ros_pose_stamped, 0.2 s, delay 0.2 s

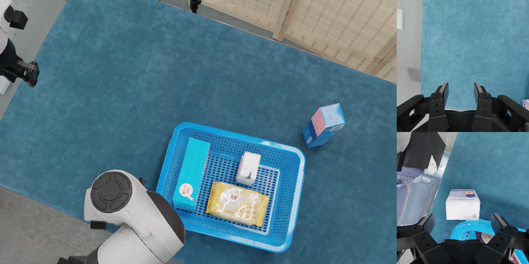R 236 163 137, 0 -1 -100, 93 38 0, 85. L 401 508 291, 0 -1 -100, 13 -99 1, 40. Camera 194 2 1090, 28 11 -95, 37 -93 0
right_pose: {position: {x: 0.2364, y: 0.1628, z: 0.1374}, orientation: {x: 0.559, y: 0.829, z: -0.005, w: 0.006}}
right_gripper: {position: 0.0848}
left_pose: {position: {x: 0.4015, y: 0.5082, z: 0.2909}, orientation: {x: 0.998, y: 0.066, z: 0.001, w: 0.003}}
left_gripper: {position: 0.0399}

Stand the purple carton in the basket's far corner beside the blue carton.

right_pose: {position: {x: 0.2364, y: 0.1651, z: 0.0742}, orientation: {x: 0.566, y: 0.825, z: -0.001, w: -0.003}}
right_gripper: {position: 0.0850}
left_pose: {position: {x: 0.4014, y: 0.5082, z: 0.2909}, orientation: {x: 0.998, y: 0.067, z: 0.000, w: 0.003}}
left_gripper: {position: 0.0397}
